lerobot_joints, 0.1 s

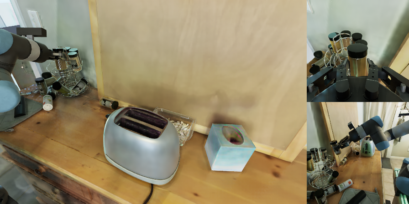R joints -200 -110 141 -174 -54 -27, 484 120 254, 82 32 -48, 40 -92 6, 40. Camera 35 -561 526, 75 34 -57, 44 -90 5
{"j1.pos": -200.1, "j2.pos": -110.0, "j3.pos": 140.5, "j4.pos": -174.5, "j5.pos": -54.2, "j6.pos": -26.7, "grip.pos": 47}

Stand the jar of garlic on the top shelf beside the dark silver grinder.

{"j1.pos": -199.2, "j2.pos": -100.7, "j3.pos": 142.5, "j4.pos": -196.0, "j5.pos": -50.5, "j6.pos": -20.5, "grip.pos": 0}
